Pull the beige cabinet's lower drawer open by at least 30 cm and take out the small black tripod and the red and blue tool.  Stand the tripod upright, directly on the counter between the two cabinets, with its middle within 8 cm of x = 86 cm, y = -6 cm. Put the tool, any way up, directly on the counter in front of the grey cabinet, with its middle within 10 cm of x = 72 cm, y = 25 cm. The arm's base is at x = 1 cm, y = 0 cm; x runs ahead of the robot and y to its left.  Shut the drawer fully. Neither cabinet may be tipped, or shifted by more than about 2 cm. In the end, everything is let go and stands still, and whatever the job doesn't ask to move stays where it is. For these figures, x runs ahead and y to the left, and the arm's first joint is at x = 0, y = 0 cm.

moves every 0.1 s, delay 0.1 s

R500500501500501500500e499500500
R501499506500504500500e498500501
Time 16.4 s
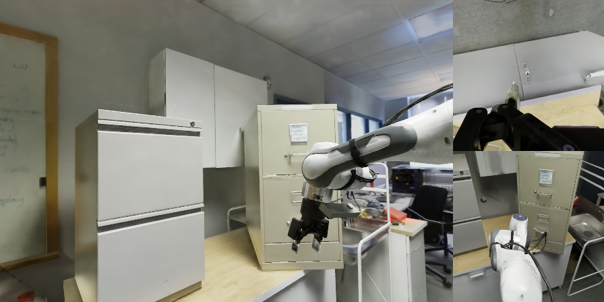C497 R559577426479598506414485451083e621496314

R502498512501509501500e496500503
R504496521502516501500e493499505
R506494530503522502500e489499507
R507492538503527502500e486499510
R508491544503531503500e484499514
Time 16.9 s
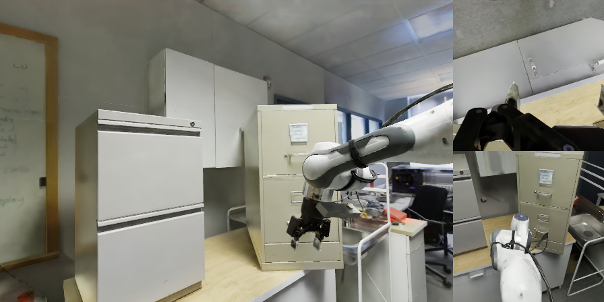C497 R561576432479597512407484467083e620495315

R510490550503535504500e483499517
R512489554503538506500e482500520
R514489557503540508500e483500523
R515488559503542510500e484501525
R517488560503544512500e486501527
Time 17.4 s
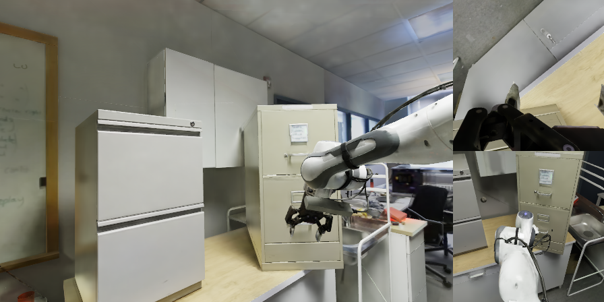C497 R567572450481595526403477512083e615495320

R518488561503544513500e488502528
R520487561503544515500e490503529
R521487560503544517500e492504530
R523487558503543518500e494504530
R524487555503541519500e497505529
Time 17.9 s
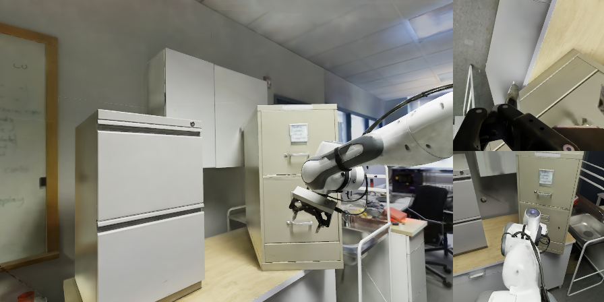C497 R575568470483590541429460558083e612496328

R524487552503539519500e499505528
R524487549503536520500e501505527
R523487545503533519500e502505525
R522488540503530518500e503505523
R520489535502526517500e504505520
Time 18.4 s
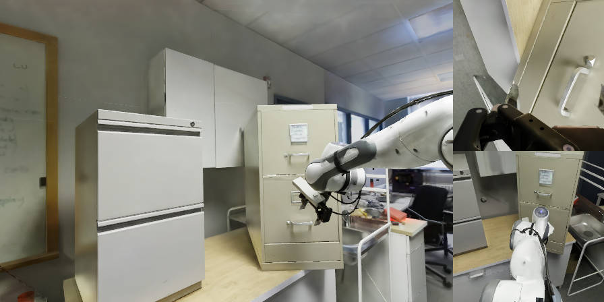C497 R585564486485584553472445579083e613497335

R518490529502522515500e504504517
R514491524502517512500e504504514
R508493518501512509500e503503511
R502495512501507506500e503502508
R499496508501504504500
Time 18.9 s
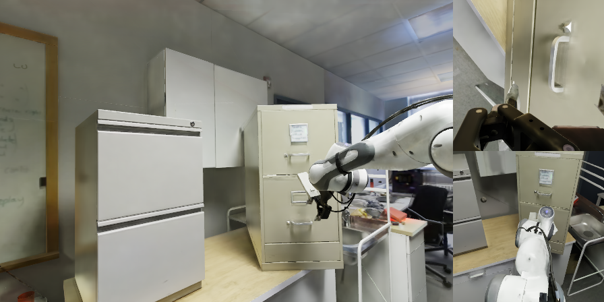C497 R591562493486581557495442581083e613498339

R499497506501502503500
R499497505
R499497504
R499498504
R499499503
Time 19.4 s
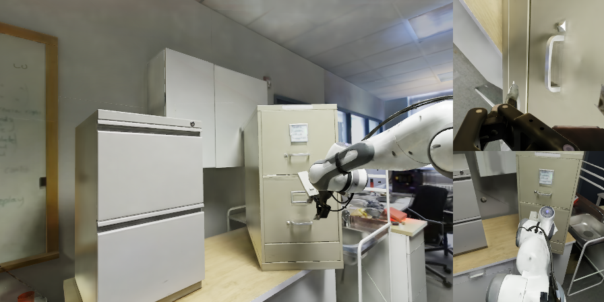C497 R591561494485580558497441581083e614498340

hold
hold
hold
hold
hold
R496508504500500500460
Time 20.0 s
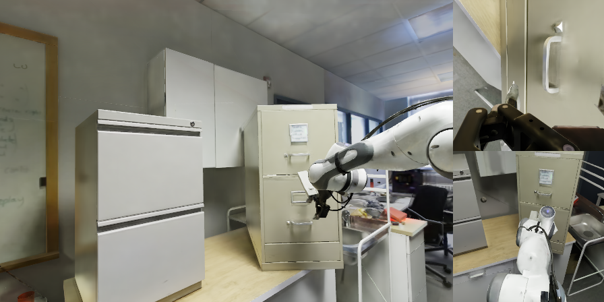C497 R591561495485580558498441581083e614499341

R492516510500500500460
R489524515500500500460
R488529519499500500460
R492522515500500499468
R493519515500500498477
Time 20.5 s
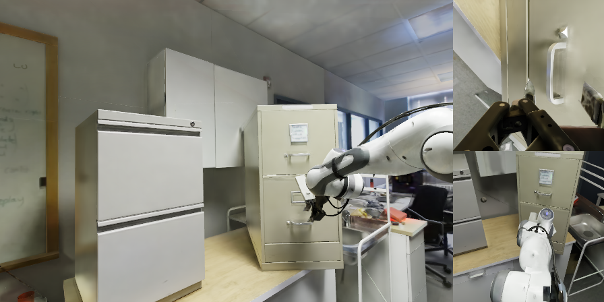C497 R588569498483580558499442581044e614500345

R494516513500500498487
R494511510
R495511510
R496510509
R497510508
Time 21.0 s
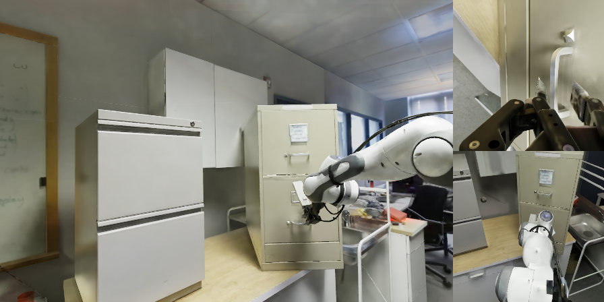C497 R586574502483580557500442581030e615502351

R498508506
R498508506
R498507505
R497508506501500497500
R497509506501500497500
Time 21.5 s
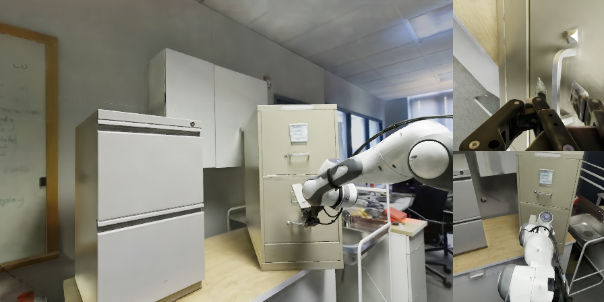C497 R586576504483580557500442581030e615504353

R498507505
R499505504
R500502502
hold
hold
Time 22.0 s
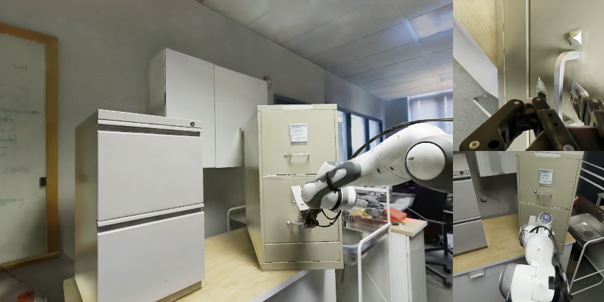C497 R585578505483580558500441581030e615504355

R500501501500500497470
R500501500500500498470
R501501500500500498472
R501501500500500499481
R502500501500500500490
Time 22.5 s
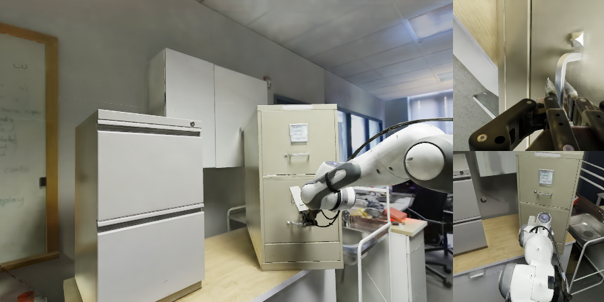C497 R585578505485580558498442581010e614504355

R502500501500500500490
R502500501500500500490
R502500501
R502500501
R502500501
R502500501
R502500501
R502500501
R502500501
R502500501
R502500501
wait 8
R502500493
R502500486
R502500478
R502500470499500500490
R503500455
R503500440497500500490
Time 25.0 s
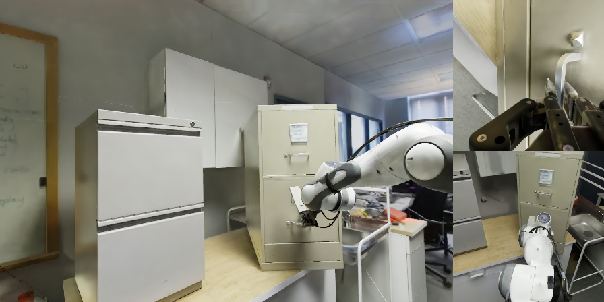C497 R585578504484579559499440580010e614504353

R503500441496500499490
R504500431495500499490
R504500425495500499490
R504500422495499499490
R504500417495500499490
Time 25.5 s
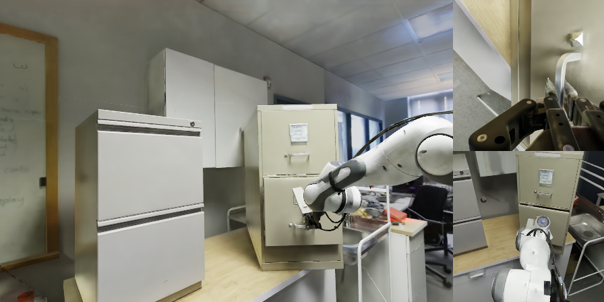C497 R585578493484580557499442581010e613500344

R504500430496500499490
R504500428496500498490
R504500426496500498490
R504500422496500499490
R504500418496500499490
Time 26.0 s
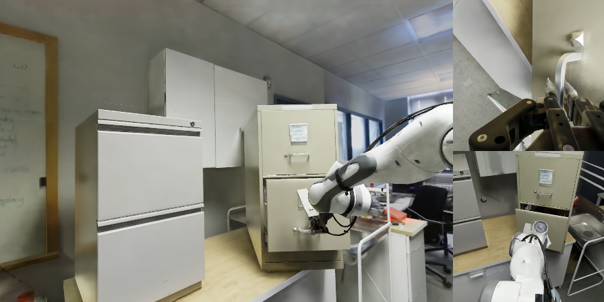C497 R585578478484582556499443582010e612497331

R504500430496500499490
R504500428496500499490
R504500426496499499490
R505500423496499499490
R505500418496499499490
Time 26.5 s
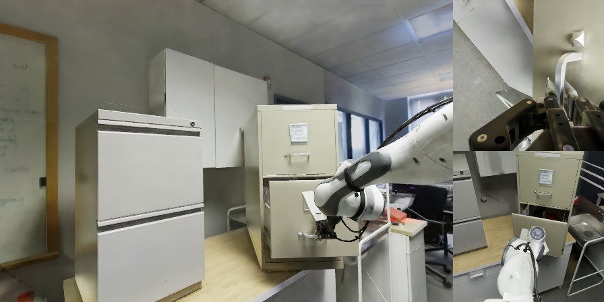C497 R586578463484583554499445583010e610496316

R505500415496499499490
R505500429496499499490
R505500429497500499490
R505500429497500499490
R505500427
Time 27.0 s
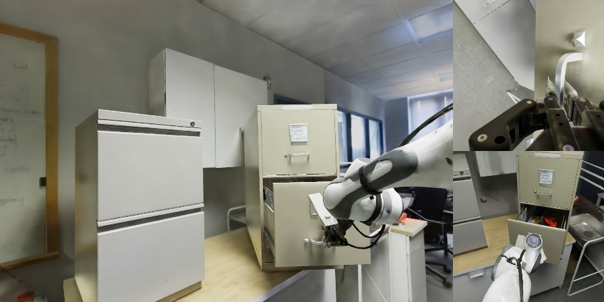C497 R586578446485584552498447585010e610498299

R505500423497500500490
R505500420497500500490
R505500419497500500490
R505500419
R505500422498500500490
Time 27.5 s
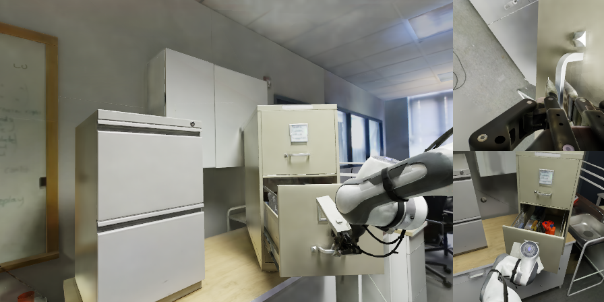C497 R586579427485586549498451587010e611505280

R505500424
R505500429
R505500441500500500490
R505500449
R505500456500501500490e499552451
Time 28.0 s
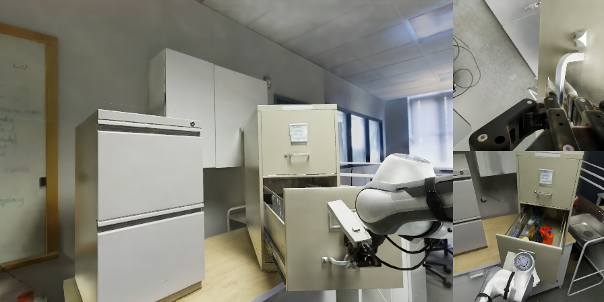C497 R586579409485587546497453588010e613517262

R505500466e496543463
R505500469
R505500472
R505500473
R505500476
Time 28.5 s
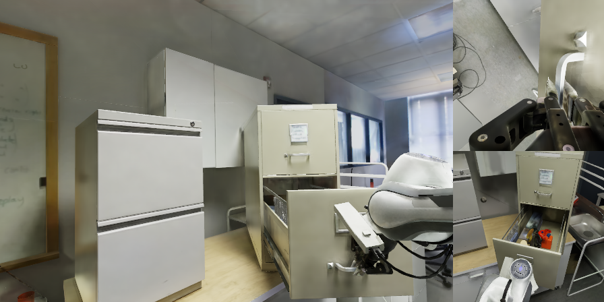C497 R587579402484588546497453588010e614525254

R504500483
R504500489
R504500495
R504500499e484507495
R504500500e483506496
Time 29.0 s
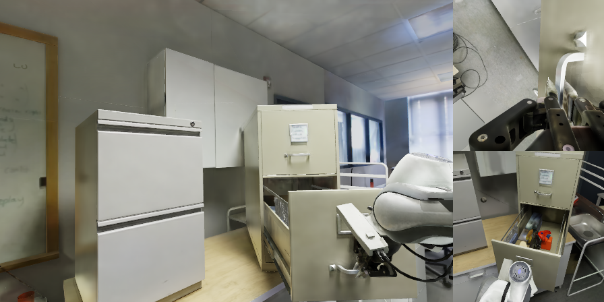C497 R587579400484588546497453588010e615528251

R504500500
R504500500
R504500500
R504500500
R504500500
R504500500
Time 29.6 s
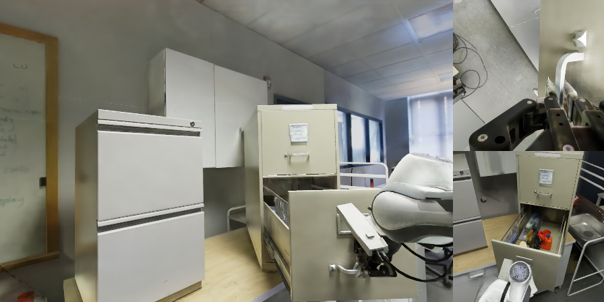C497 R587579400484587546498453588009e613529251

R504500500
R504500500
R504500500
R504500500
R504500500
R504500500
R504500500
R504500500500500500514
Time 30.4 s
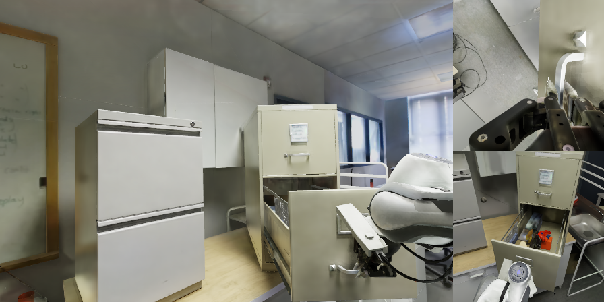C497 R587579400485587546498453588009e610529250

R504500500500500500512
R504500500500500500512
R502501499499500500505
R498503498
R497505497
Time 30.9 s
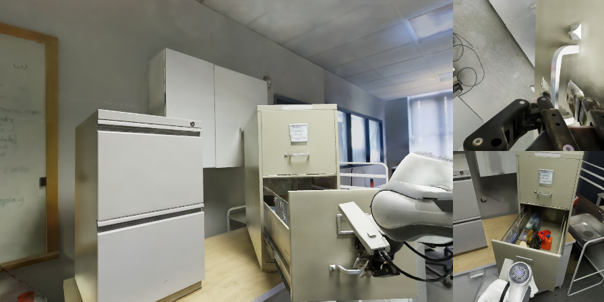C497 R588577401486587548499451587022e609530250

R496505497
R496504498
R496504499
R497503499
R497503500
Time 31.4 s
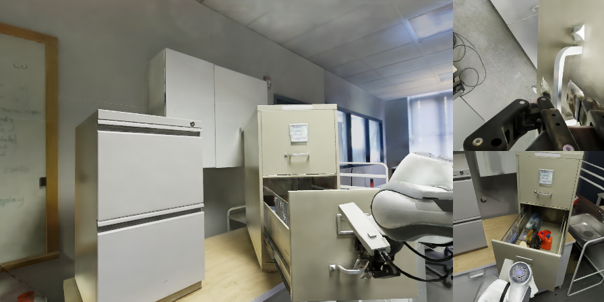C497 R588578400485587547498453588022e610530250

R500489495500498500500
R502476490500497499500
R502465488501491495500
R500457489502484491500
R499455490503479489500
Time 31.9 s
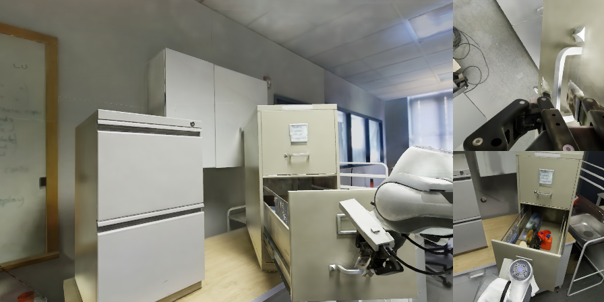C497 R588573397485588544490454588022e613530250

R498456492503477488500
R498455494503475487506
R497454496502475487506
R497451499501475486514
R497448501501475486509
